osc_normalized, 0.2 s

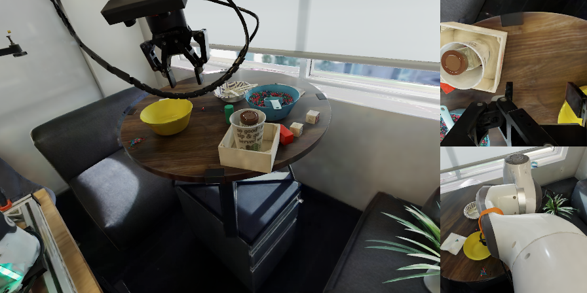R 491 -174 216, 6 -7 -100, -55 83 -9, 62. Camera 214 -579 393, 52 60 -61, 69 -71 -12

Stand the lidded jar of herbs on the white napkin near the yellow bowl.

[0.088, -0.154, -0.051, 0.020, 0.027, 0.126, -0.40]
